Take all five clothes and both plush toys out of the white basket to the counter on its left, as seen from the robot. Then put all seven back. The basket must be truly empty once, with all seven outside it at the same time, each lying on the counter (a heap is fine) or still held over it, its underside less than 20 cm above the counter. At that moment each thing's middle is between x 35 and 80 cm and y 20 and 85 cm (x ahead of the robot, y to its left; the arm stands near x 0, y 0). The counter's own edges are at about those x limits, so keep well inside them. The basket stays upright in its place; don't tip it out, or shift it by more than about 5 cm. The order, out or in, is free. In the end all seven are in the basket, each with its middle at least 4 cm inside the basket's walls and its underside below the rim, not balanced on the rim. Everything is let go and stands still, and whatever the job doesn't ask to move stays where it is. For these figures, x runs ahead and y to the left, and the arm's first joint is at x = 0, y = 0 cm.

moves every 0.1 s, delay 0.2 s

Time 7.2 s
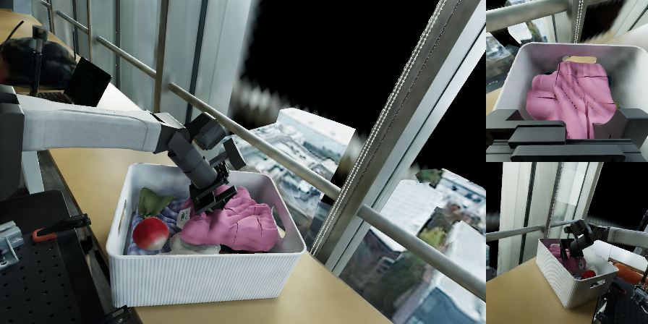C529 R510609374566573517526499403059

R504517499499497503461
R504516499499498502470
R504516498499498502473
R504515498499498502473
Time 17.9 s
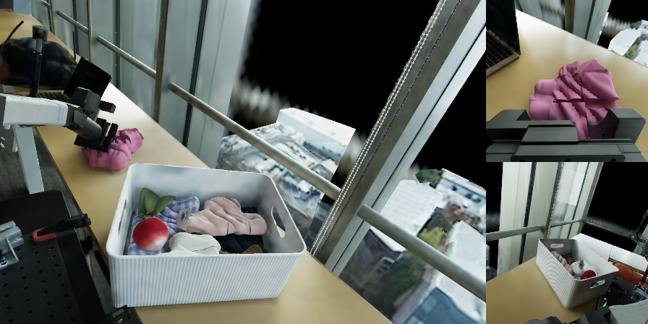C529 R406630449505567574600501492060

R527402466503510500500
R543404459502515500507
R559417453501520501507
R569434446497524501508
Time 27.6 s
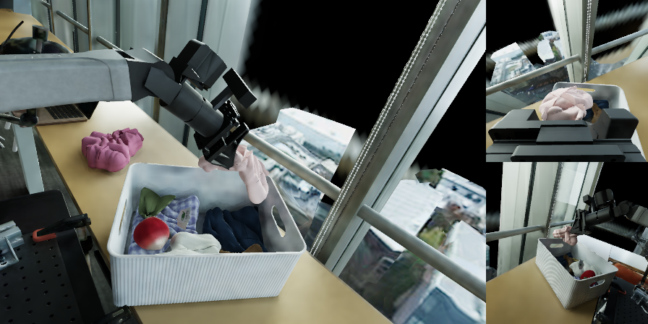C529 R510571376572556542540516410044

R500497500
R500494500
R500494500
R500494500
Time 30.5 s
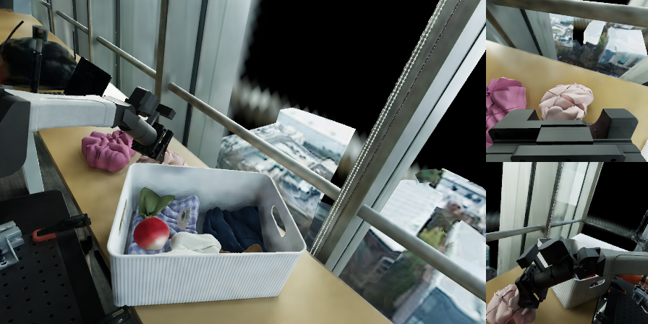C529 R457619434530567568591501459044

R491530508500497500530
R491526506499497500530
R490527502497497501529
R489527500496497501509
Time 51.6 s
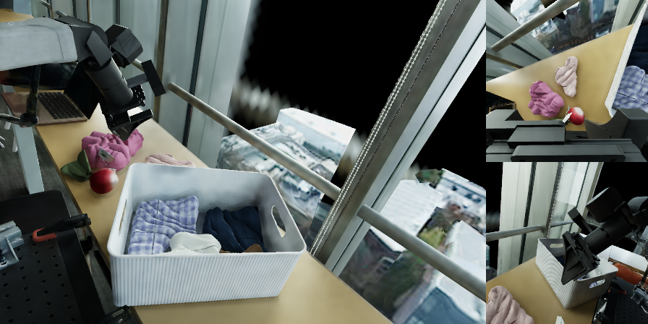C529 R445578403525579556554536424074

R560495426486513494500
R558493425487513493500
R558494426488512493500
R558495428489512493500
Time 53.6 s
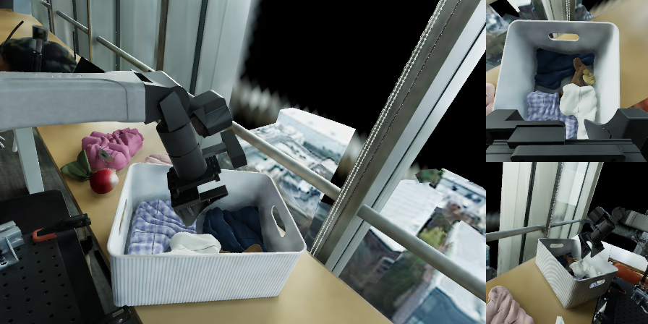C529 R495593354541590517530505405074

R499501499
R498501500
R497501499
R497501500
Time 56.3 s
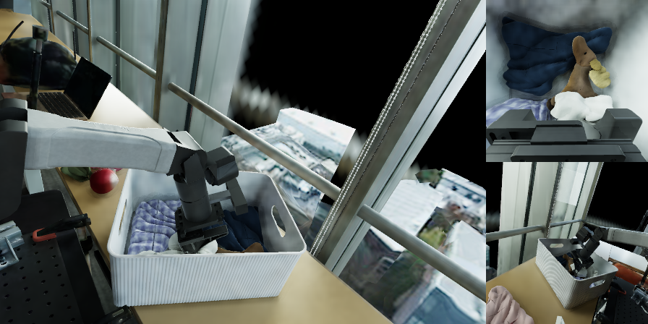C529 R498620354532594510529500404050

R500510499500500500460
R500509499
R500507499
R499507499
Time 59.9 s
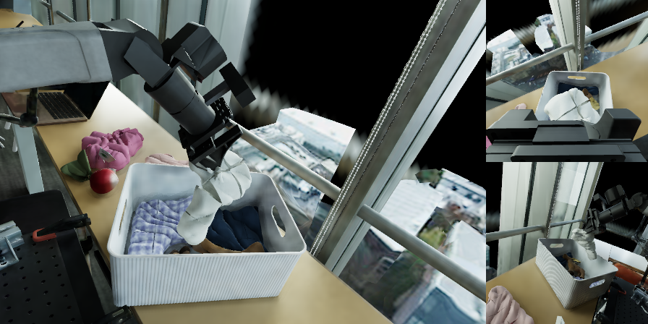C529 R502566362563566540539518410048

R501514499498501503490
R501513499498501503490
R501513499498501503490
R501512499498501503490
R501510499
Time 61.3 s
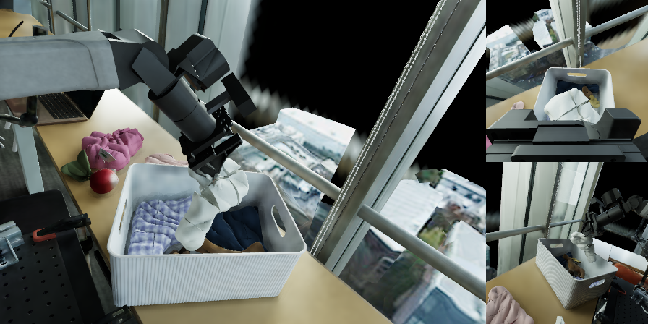C529 R502570362561570539539517409048

R500496500
R501496500
R501496501
R500496501
R494493507501497498490
R487490513501495498490
R471482528501490496490
R456475541501485494490
R441468553502479492490
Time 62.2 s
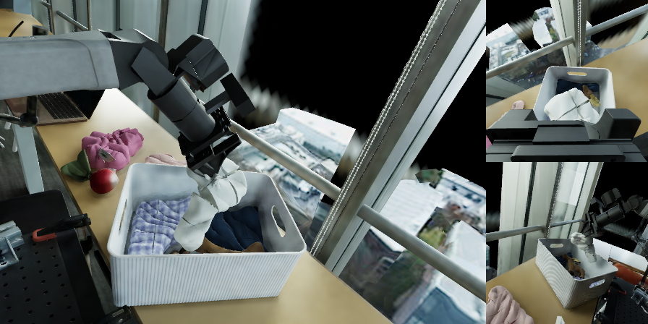C529 R501571363560570539540517410048

R433461556503476491490
R430461555504476490490
R431465554505476489490
R432471555505475489490
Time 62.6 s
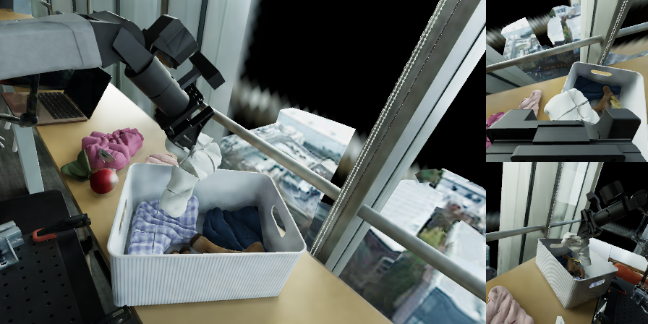C529 R480566384552567553560515422048

R434475558506475489490
R435480560508476489490
R436483562510476489490
R438491565510476490490
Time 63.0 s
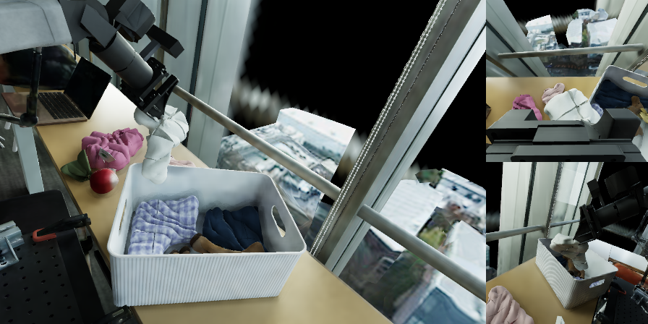C529 R460563400542564564577513437048

R438502566509477490490
R440520566506478492490
R442535566503479493490
R444546562502480493490
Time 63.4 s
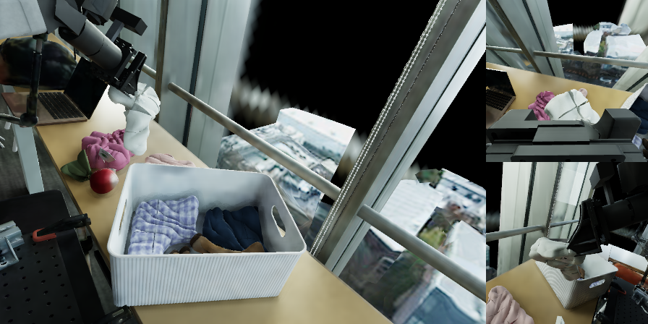C529 R435560420528555579592510461048

R445550559502481494490
R446547557505482493490
R445546557507482493490
R451552553507484494490
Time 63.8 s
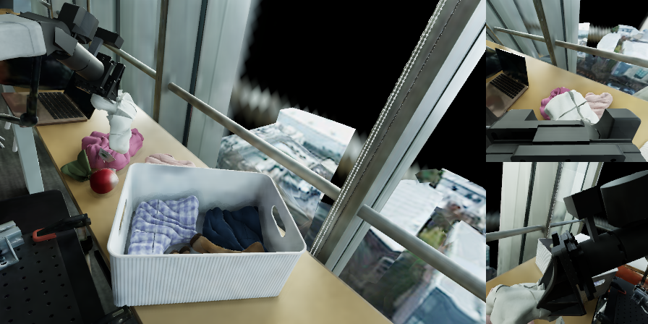C529 R415577436514556581598506479048

R457557548505486495490
R472561538503490496490
R483561530502493496490
R493553523502495497490
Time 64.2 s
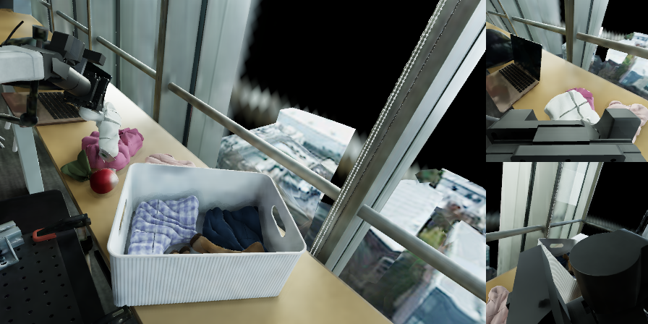C529 R400597449505556583600502492048

R497548519503496498490
R499539515503497498490
R499536511502497498490
R499529507501497499527
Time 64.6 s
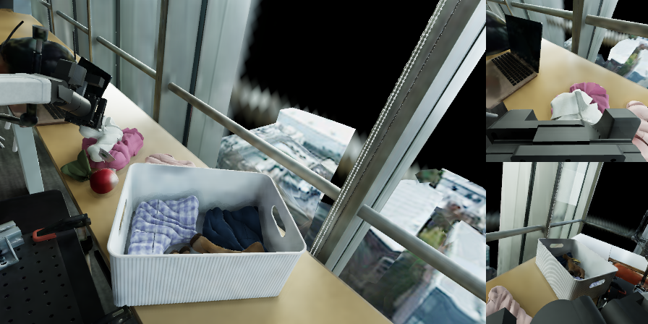C529 R398611453504557582600501494048

R499523504501498499527
R499519502500498499526
R498517501500497499506
R499517500
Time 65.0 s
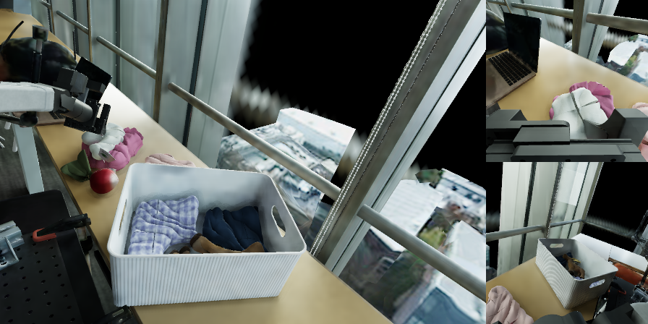C529 R398614455504555583600501495075

R498518500
R498516499
R499512499
R500510499
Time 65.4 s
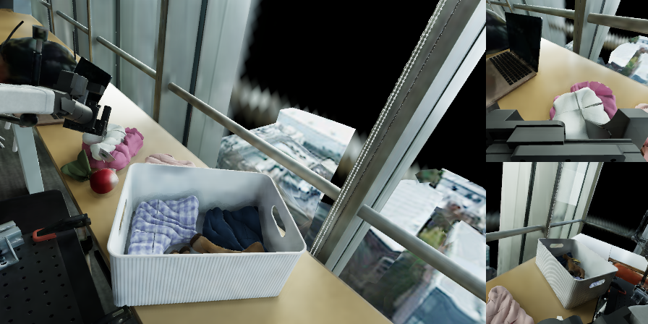C529 R398616455503554584600501496074

R500508499
R501506499
R500504498
R501502499
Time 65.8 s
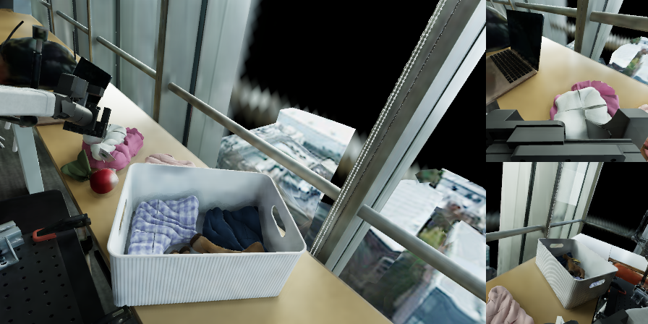C529 R398618455502555584600500498074

R500500499
hold
hold
hold
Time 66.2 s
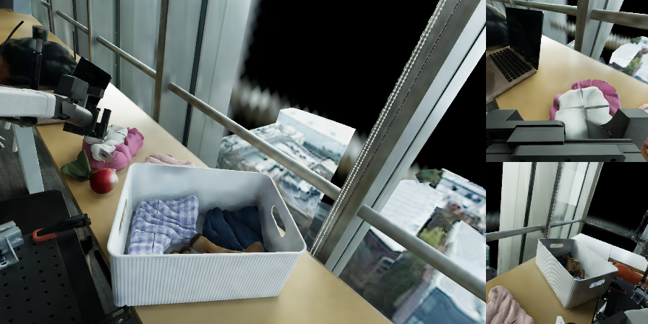C529 R398619455502555584600500498074

hold
R501490496
R501481493
R502459485499501500500
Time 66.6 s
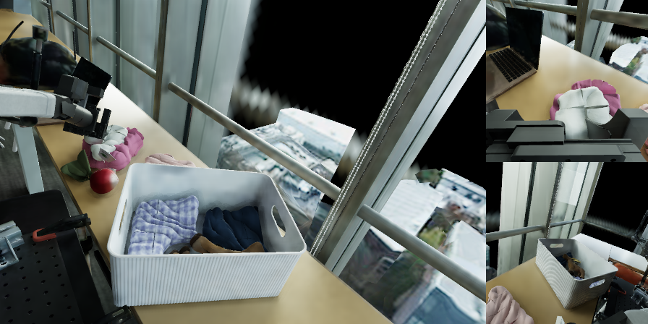C529 R398619455502555584600500498074

R502437477499502500500
R516420462496506502500
R530406453495510504500
R548405444495516506500
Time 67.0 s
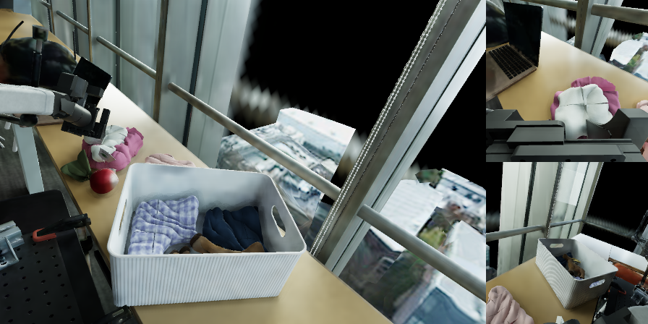C529 R398617451502559581600500498074

R562414437493521507500
R568424433494524508500
R565430430494525508500
R561436427495526509500
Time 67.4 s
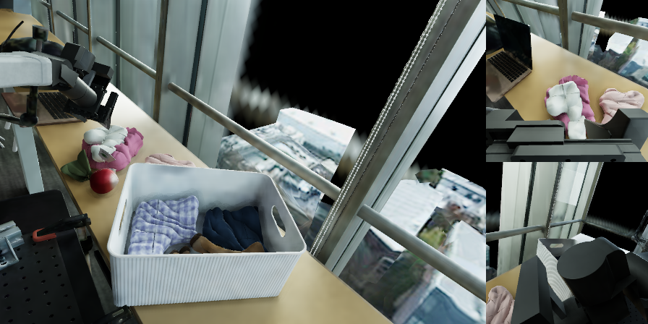C529 R411597438509566575599504485074

R558439427497526508500
R559447426498528508500
R560453424498529507500
R562462423498531507500
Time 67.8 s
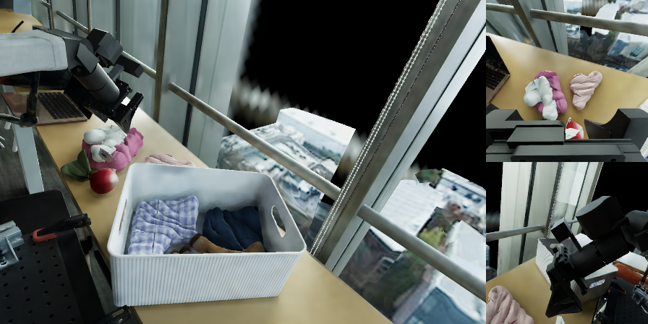C529 R433586419520574564592509461074

R561471422497532508500
R559476423498532508500
R558477423499532507500
R553481429500532506500
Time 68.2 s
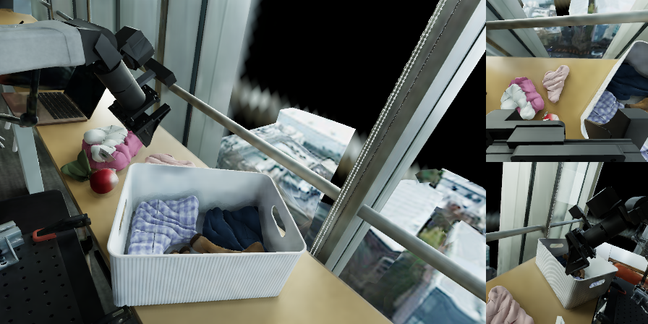C529 R456581397532580551575512435074

R550484434501531505500
R536503450498527507500
R524523465495523509500
R510539483492517511500
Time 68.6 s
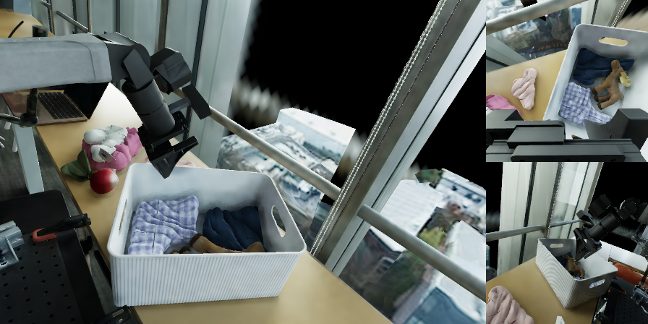C529 R476584375538586535549513414074

R500551495490513513500
R496540499492509510500
R497522499495507505500
R499498501500505500500
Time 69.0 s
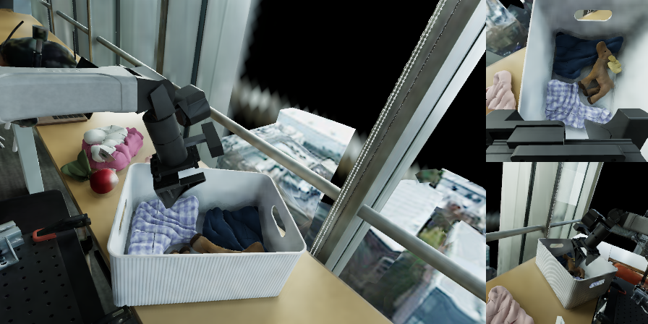C529 R480600368530593520533509406074

R501487503502504497500
R501486503502504497500
R501486503502503497500
R501486503502503497500
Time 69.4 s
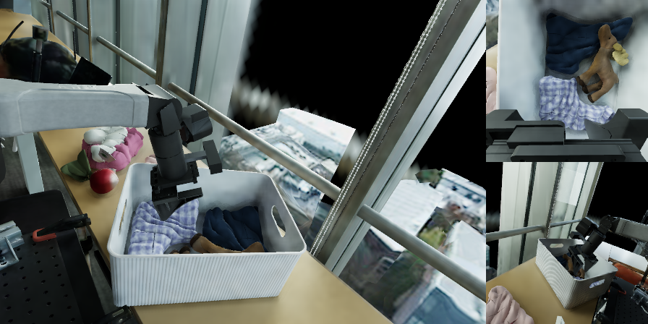C529 R480606368526595515530507405074

R501486502502503497500
R501487503502502497500
R501489502502502497500
R501490501
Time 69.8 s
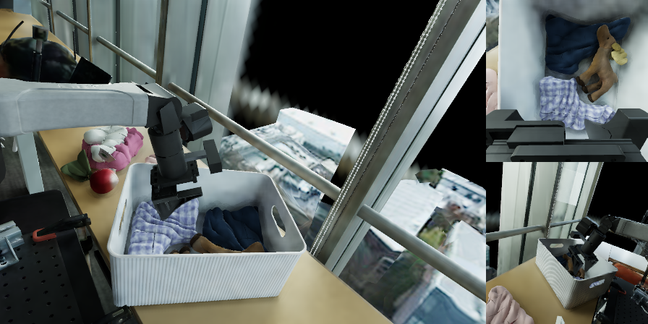C529 R480605368527595515529507404074

R501491500
R501492500
R501492500
R501492500
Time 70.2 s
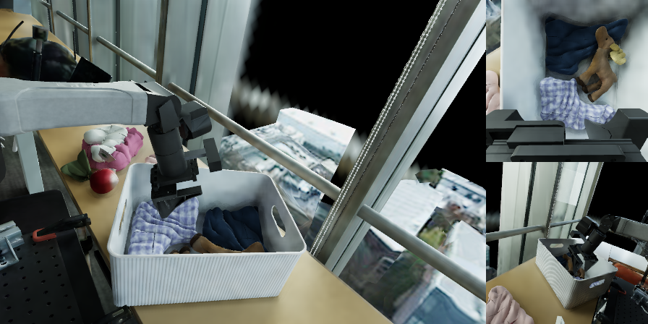C529 R480604368528595515527507404074

R500493500
R500495500
hold
R500503500
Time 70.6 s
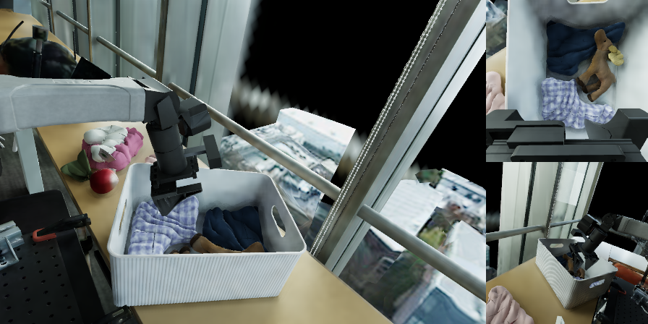C529 R480602368529594516527508404074

R500506500
R500505500
R500505500
R500505500
R500505500
R501504501
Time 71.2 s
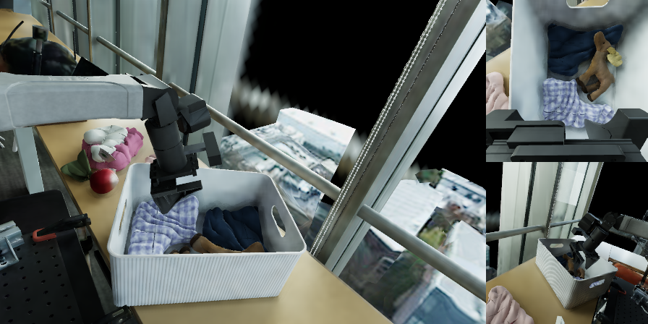C529 R480601368530594516527508404074

R501503501
R501502501
R501512500498500502500
R500521499496500504500
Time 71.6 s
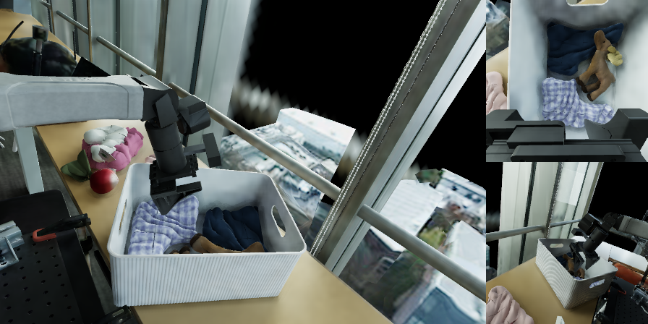C529 R480602368530594516527508404074

R500539498493500507500
R500557497490500510500
R501566497490500511500
R501563497491500509500
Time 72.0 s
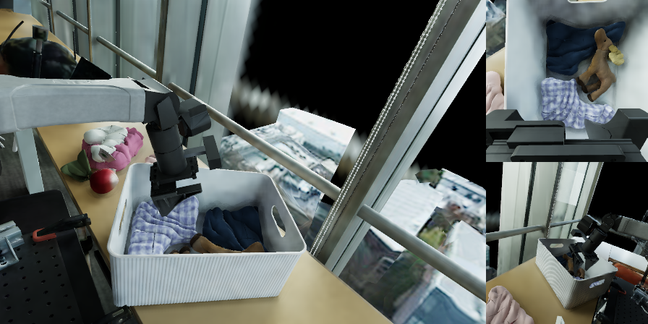C529 R480605368528595514527507404074

R503550499494500506500
R504542500497500503500
R504536499498500502500
R503532498498500502500
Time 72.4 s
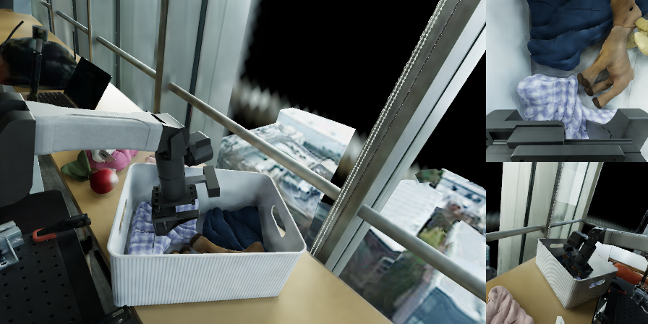C529 R479622368519598506527501404074

R502527499498500502500
R501525498498500502500
R501524498497500502460
R501524497497500503460
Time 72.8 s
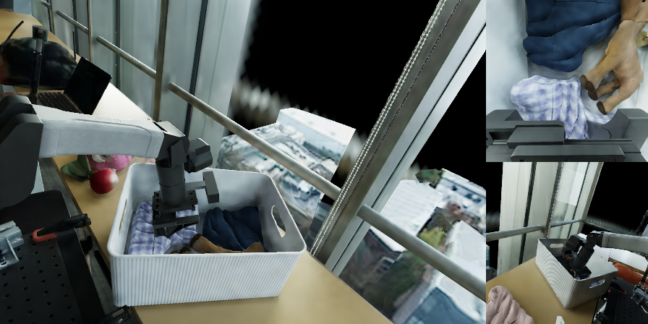C529 R480625368520598507527501404074

R501521497497500502460
R501518497498500503460
R500517498498500503460
R500517498498499503460
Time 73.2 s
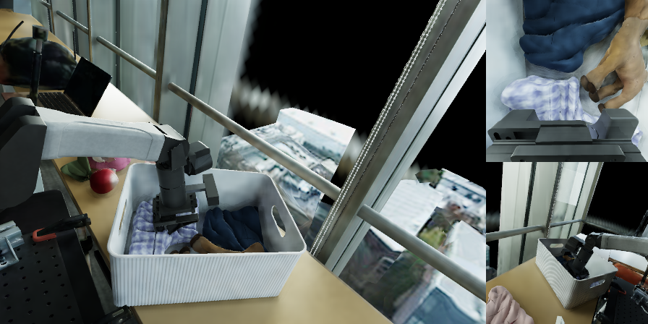C529 R480627368520598506527501404045

R499515499
R499513499
R499512499
R500512499
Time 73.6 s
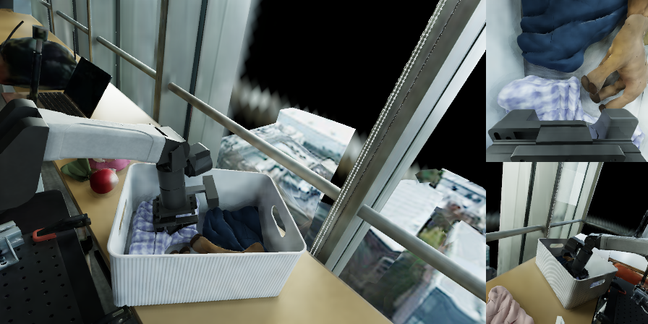C529 R480628368519598506527500404045

R500510499
R500510499
R499509498
R499508498
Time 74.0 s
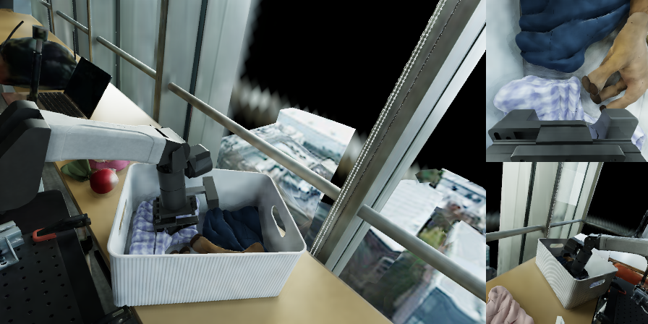C529 R480629368519598505527500404045

R499499498
R499490498
R499468499502499499490
R500448499505500496490
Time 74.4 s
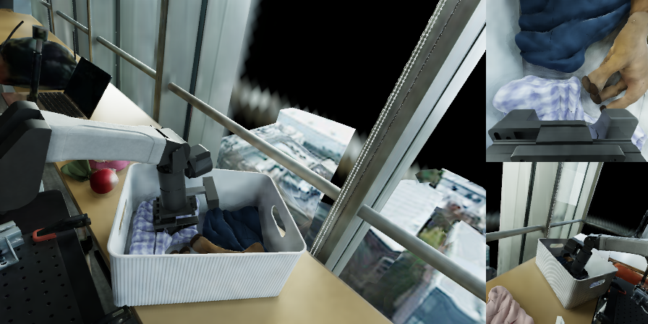C529 R480629368519598505527500404045

R504424500510500490490
R507399501516500486490
R513376502522500480490
R517365502526500476490
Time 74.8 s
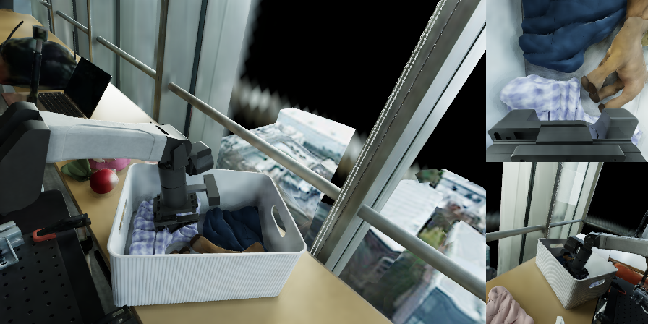C529 R480623369521598507527501404045

R519368502528500474490
R519376505528499474490
R516392507526498476490
R512403507524498478490
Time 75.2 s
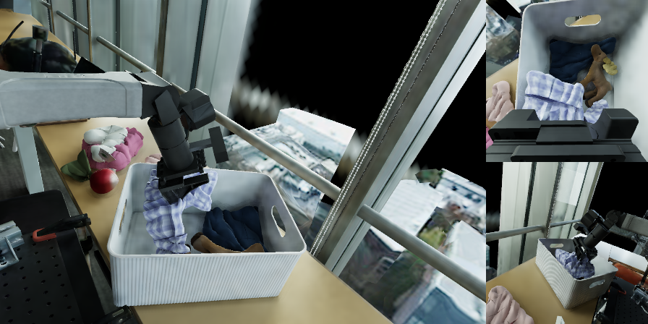C529 R486594369539589524526514405045

R508418506520498481490
R504426504517497483490
R501438502514498487490
R498448500511498490490
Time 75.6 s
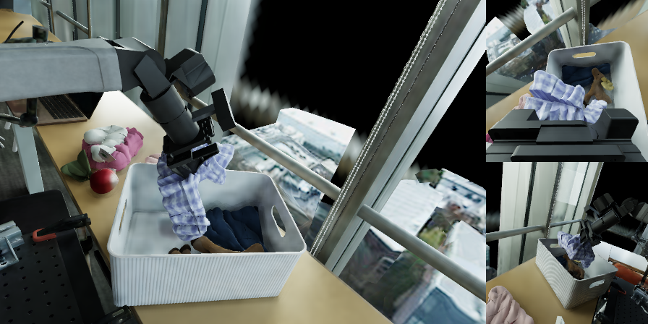C529 R491578371551578537529525408045

R496454498509498491490
R496455497509498492490
R496455497508498492490
R495456497508498492490
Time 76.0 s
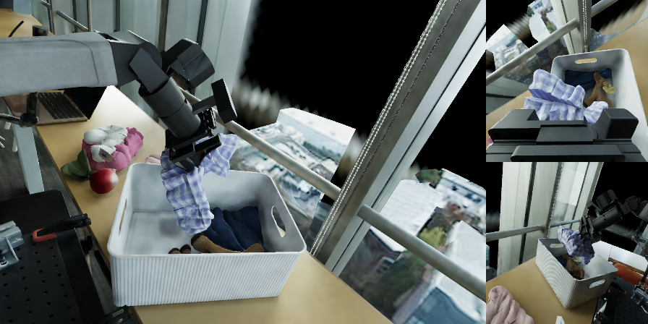C529 R492575372554574540530527409045

R496457497508498492490
R496462498507499493490
R498472499505499494490
R500488500502500497490
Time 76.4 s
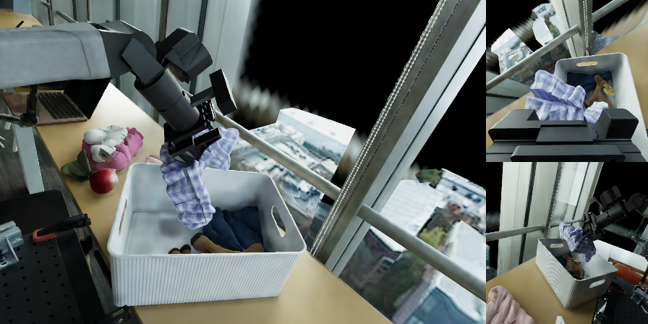C529 R491567371556570544532531411045

R501502501
R501509501
R501510501
R500510501
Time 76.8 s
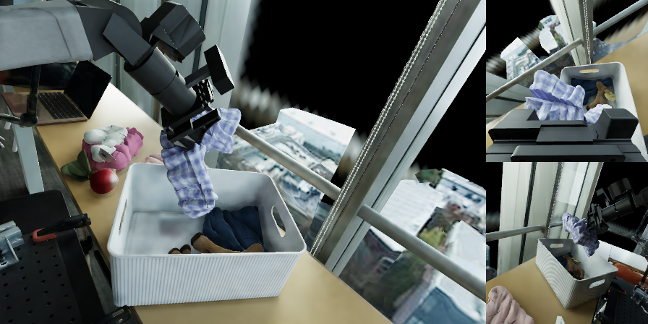C529 R491561371559566547534533412045

R500509501
R501509501
R501509500
R500509501
R500508500
R500507500
